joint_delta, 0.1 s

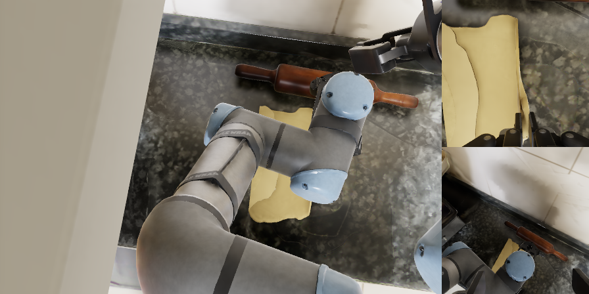R joints -73 -54 -111 -78 81 15, 378 -317 618, 48 -1 -88, -2 -100 0, 88. L joints -133 -139 -89 -42 90 -13, 406 -316 78, 0 0 -100, -50 -86 0, 10. Camera 118 12 1336, 29 -12 -95, -39 -92 0

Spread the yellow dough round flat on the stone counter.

L492491508498500492499
